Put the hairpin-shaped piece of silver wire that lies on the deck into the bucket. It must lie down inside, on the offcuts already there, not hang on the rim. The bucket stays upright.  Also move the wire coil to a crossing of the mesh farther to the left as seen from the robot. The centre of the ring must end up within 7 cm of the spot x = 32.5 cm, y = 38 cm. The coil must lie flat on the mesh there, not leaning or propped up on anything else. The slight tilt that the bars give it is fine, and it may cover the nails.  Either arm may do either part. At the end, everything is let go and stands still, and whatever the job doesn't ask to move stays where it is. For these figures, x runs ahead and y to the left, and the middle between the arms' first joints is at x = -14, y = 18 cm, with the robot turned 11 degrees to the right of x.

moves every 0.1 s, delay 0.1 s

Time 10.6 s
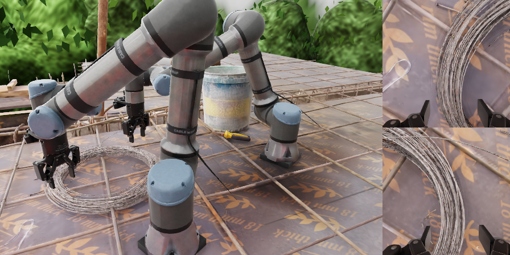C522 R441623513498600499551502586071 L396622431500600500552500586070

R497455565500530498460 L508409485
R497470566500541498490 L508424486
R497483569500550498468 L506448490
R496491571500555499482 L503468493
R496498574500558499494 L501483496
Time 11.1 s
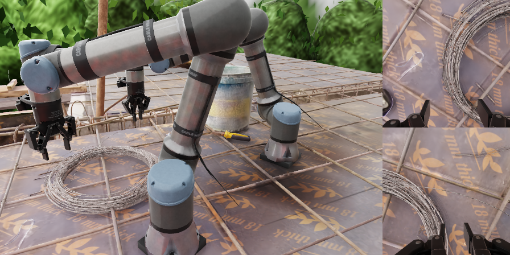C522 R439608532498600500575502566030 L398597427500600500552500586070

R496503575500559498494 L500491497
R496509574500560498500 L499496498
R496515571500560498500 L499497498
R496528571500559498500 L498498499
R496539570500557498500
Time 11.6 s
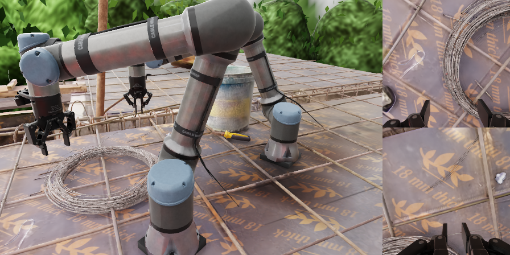C522 R437608554498600500599502510024 L398594426500600500552500586070

R496557566500552498500
R497570561500547498500
R498569548500537498500
R500564537500529499500
R502548524500519498500
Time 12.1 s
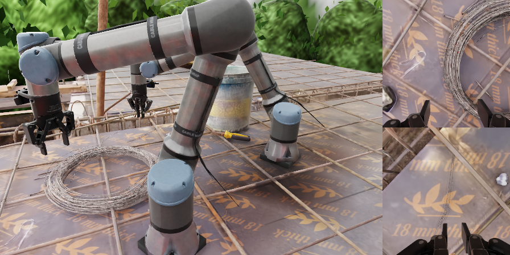C522 R435623573499600501592502460024 L398593426500600500551500586070

R503533514500511498500
R503521507500506498500
R504513504500503498500
R504509502
R504507501
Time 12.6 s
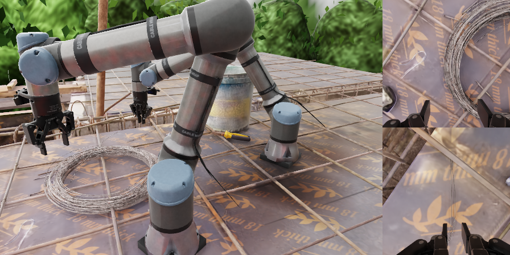C522 R435631577499600501586501449024 L398593426500600500551500586070

R504506500
R503504500
R502503500
hold
hold
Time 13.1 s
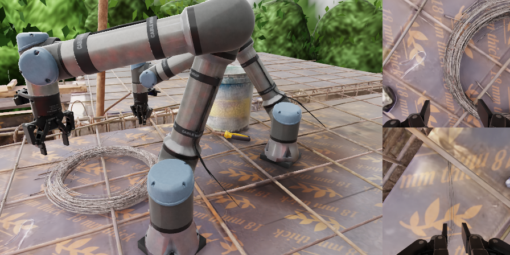C522 R436633577500600501585500448024 L398594426500600500551500586070

hold
R499498499
R499498500
R499498500
R499498500
R499498500
R499498500
hold
R500508501
R501517502500499501500
R502529503
R504539504
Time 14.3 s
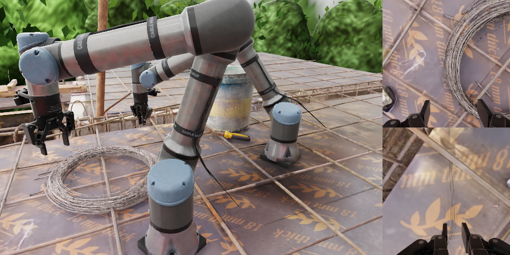C522 R435634578499600501586501448024 L398594426500600500551500586070

R504542504
R504541503
R503535502
R503529501
R503524501
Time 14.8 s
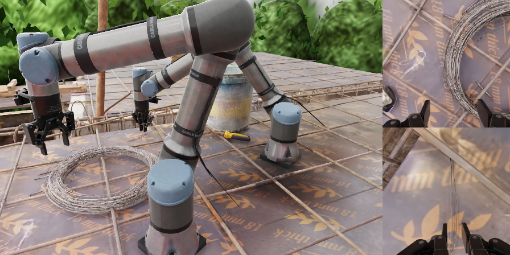C522 R436644579499600501586501449024 L398594426500600500551500586070

R503520500
R502516500
R502512500
R502508500
R502506500
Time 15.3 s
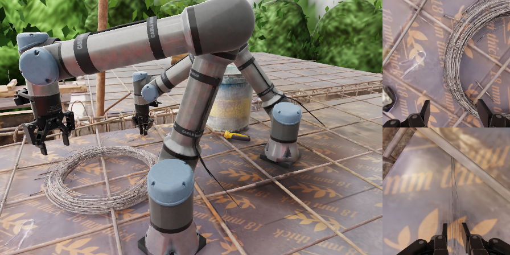C522 R436648579499600501586501449024 L398594426500600500551500586070

R502505500
R502504500
R502503500
R501502500
hold
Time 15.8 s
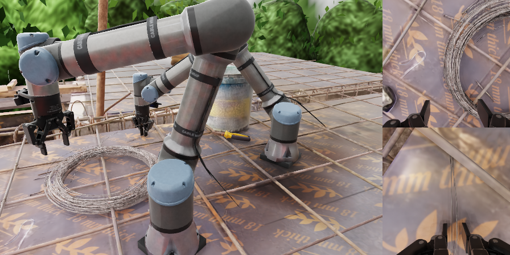C522 R436650579500600501586501449024 L398594426500600500551500586070

hold
hold
hold
R500499500500499500476
R500499500500500500476
R500499500500500500476
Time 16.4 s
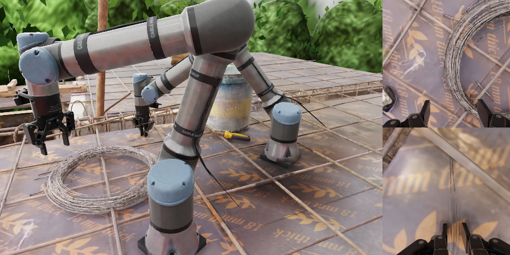C522 R436650579500600501586501449024 L398594426500600500551500586070

hold
R500499500500500500491
R500499500500500500492
R500499500500500500492
R497496496498500501492
R494493491496500503492
R489490485494500505492
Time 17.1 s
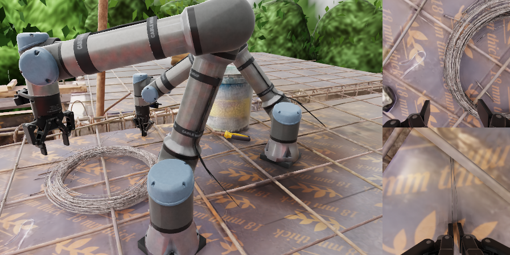C522 R436650578500600500586500449009 L398594426500600500551500586070

R486487481492500506492
R485475479492500506492
R486462478493500505492
R501444488496500503492
R517430497
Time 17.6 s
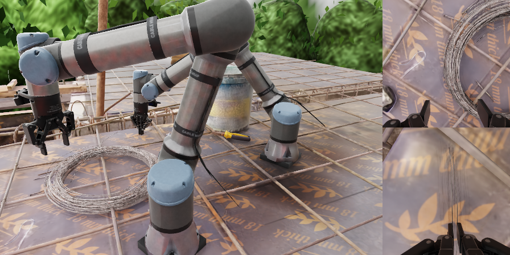C522 R433644573495600493586501449009 L398594426500600500551500586070

R534418507
R547410514501500500492
R556406520
R560404522502500499492
R562403523
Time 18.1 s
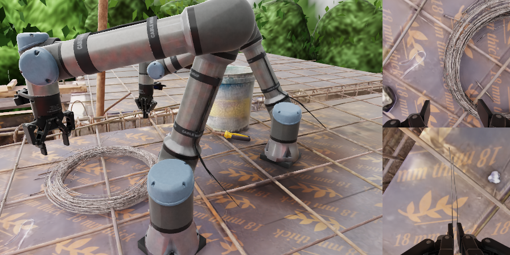C522 R442620575494600492586501449009 L398594426500600500551500586070

R563403524502499498492
R564403524
R564402524
R564401524502500499492
R564402525
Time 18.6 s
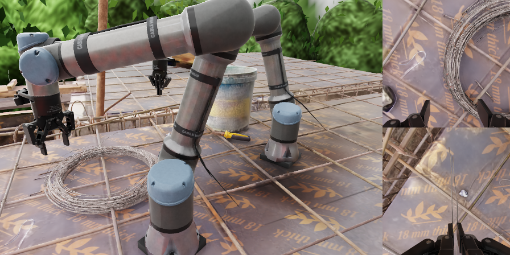C522 R461590582496600494586501449009 L398594426500600500551500586070

R569406526502500499492
R573410528
R582422532502500499492
R589432534503500499492
R597448537503500499492
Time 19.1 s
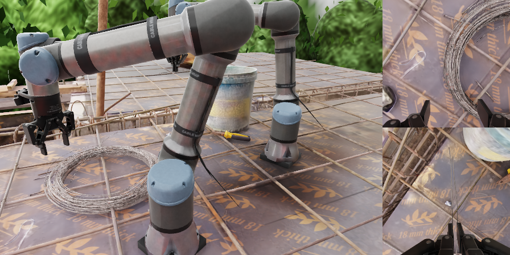C522 R482563591497600496586501449009 L398594426500600500551500586070

R602461539503500498492
R606476541
R609488542
R611496542502499498492
R611500542
